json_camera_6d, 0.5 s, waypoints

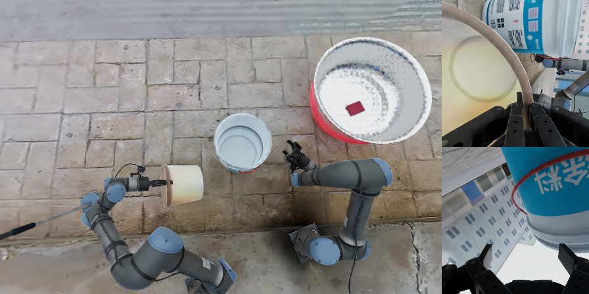R 388 -10 1372, -76 -64 -13, -46 67 -58, 88. L -278 196 1253, 92 1 40, 39 -24 -89, 7. Camera 1555, 0 -23 -97
{"right": {"position": [0.388, -0.010, 1.372], "rotation": [-0.459, 0.381, 0.803, -0.462, 0.670, -0.581], "gripper": 0.088}, "left": {"position": [-0.278, 0.196, 1.253], "rotation": [-0.085, -0.971, 0.223, 0.387, -0.239, -0.891], "gripper": 0.007}}

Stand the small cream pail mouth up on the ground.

{"right": {"position": [0.388, -0.010, 1.372], "rotation": [-0.458, 0.380, 0.804, -0.464, 0.669, -0.581], "gripper": 0.088}, "left": {"position": [-0.253, 0.189, 1.224], "rotation": [-0.085, -0.970, 0.229, 0.710, -0.220, -0.669], "gripper": 0.000}}
